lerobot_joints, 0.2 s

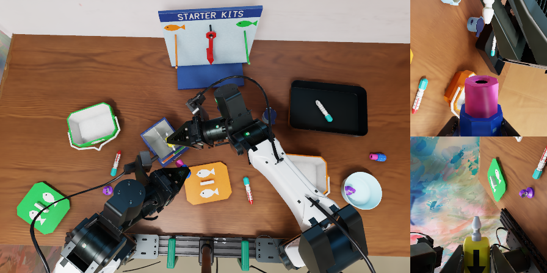R joints 32 102 74 -16 -64 50, 293 95 241, -18 93 -31, 4 -31 -95, 15. L joints -36 42 41 -32 12 -87, 207 65 253, 57 -64 -52, 38 -36 85, 23. Camera 145 6 874, 25 1 -97, 3 -100 0
{"right_j1.pos": 31.6, "right_j2.pos": 101.9, "right_j3.pos": 74.2, "right_j4.pos": -16.1, "right_j5.pos": -63.5, "right_j6.pos": 50.4, "right_grip.pos": 16, "left_j1.pos": -35.7, "left_j2.pos": 42.2, "left_j3.pos": 41.5, "left_j4.pos": -31.8, "left_j5.pos": 12.1, "left_j6.pos": -87.2, "left_grip.pos": 24}

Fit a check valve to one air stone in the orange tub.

{"right_j1.pos": 31.9, "right_j2.pos": 99.7, "right_j3.pos": 71.5, "right_j4.pos": -16.1, "right_j5.pos": -65.6, "right_j6.pos": 51.1, "right_grip.pos": 0, "left_j1.pos": -35.5, "left_j2.pos": 42.4, "left_j3.pos": 41.9, "left_j4.pos": -31.8, "left_j5.pos": 14.5, "left_j6.pos": -85.4, "left_grip.pos": 0}
